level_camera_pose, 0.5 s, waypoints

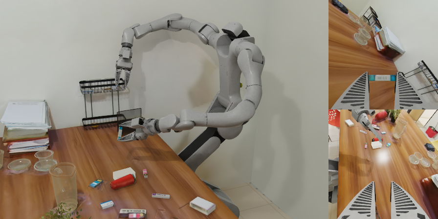R -257 585 2011, -10 83 -55, -97 -20 -12, 41. L -223 734 1659, -81 35 47, 8 -73 68, 70. Camera 932, 0 34 94, 100 0 0
R436646753490583445403480488041 L444683665419535547508427568070

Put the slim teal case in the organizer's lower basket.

R446658720504564424412466466037 L449671693417493555527409530067
